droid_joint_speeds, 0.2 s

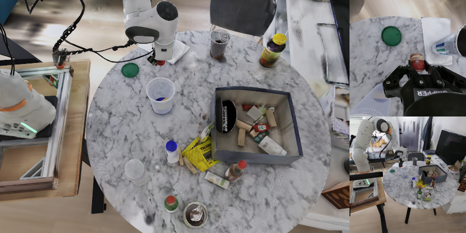R joints 10 30 15 -126 22 155 47, 471 268 82, -13 27 -95, 71 70 10, 46. Camera 489 -434 880, 4 45 -89, 100 -7 0

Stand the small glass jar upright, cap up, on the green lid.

[0.85, -0.16, -0.59, -0.40, -0.55, 0.57, 0.73, 0.94]
